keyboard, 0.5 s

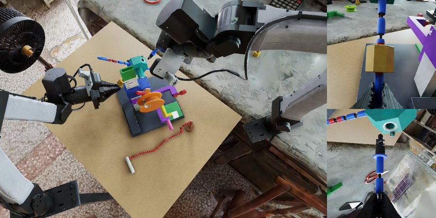R -9 459 379, -46 68 57, -78 -62 11, 7. L -177 633 333, 92 21 32, 33 -3 -94, 8. Camera 709, -2 93 37, 100 2 0

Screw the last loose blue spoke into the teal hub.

R> f1 x7 L> x3
